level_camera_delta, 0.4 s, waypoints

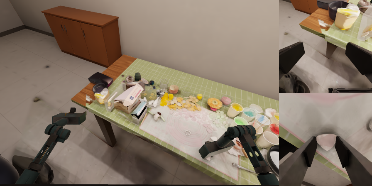R 393 803 262, 0 100 0, 96 0 27, 36. L -403 731 503, 0 65 76, 100 1 0, 80. Base. Camera 824, 0 73 69, 100 0 0

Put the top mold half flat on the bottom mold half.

R498491499500500500499 L500500500500500500499 B500500500
